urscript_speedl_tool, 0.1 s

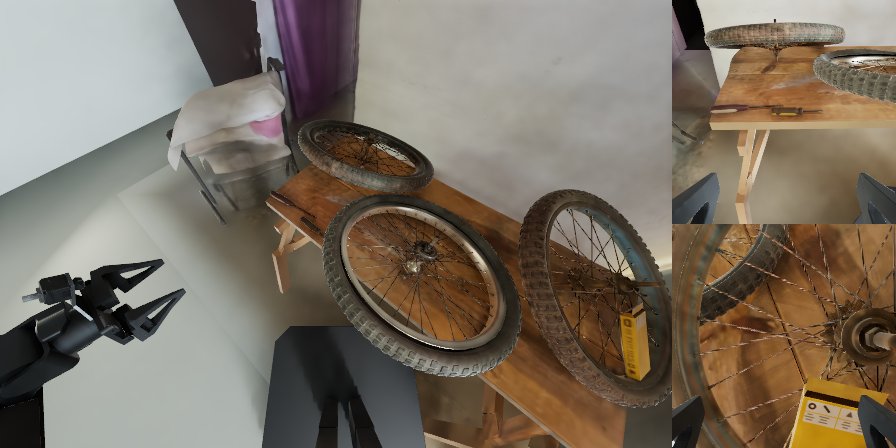R 638 420 44, -54 70 47, 82 32 47, 88. L -308 381 106, 64 29 71, 74 -1 -67, 79. Base. Camera 619, 0 87 50, 100 0 0

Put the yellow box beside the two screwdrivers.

speedl(in_tool([-0.173, 0.088, -0.032, -0.35, -0.16, 0.06]), a=5) # right
rq_move(26) # right
speedl(in_tool([0.000, 0.000, 0.000, 0.00, 0.00, 0.00]), a=5) # left
rq_move(50) # left
set_base([0.000, 0.000, 0.00])
